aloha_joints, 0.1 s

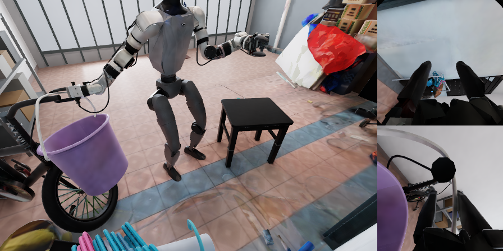R joints 24 -20 -60 61 -3 -15 -38, -237 -504 779, -43 -90 0, -41 19 89, 31. L joints -47 -1 53 -3 -107 73 46, 376 131 951, 86 -51 0, -8 -14 99, 50. Camera 618 -656 1147, -49 61 -62, 77 63 0
[-0.821, -0.023, 0.933, -0.048, -1.870, 1.272, 0.796, 0.60, 0.425, -0.355, -1.054, 1.070, -0.054, -0.268, -0.665, 0.38]

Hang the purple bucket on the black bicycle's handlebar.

[-0.821, -0.023, 0.933, -0.048, -1.870, 1.272, 0.796, 0.61, 0.435, -0.359, -1.056, 1.071, -0.059, -0.277, -0.683, 0.39]
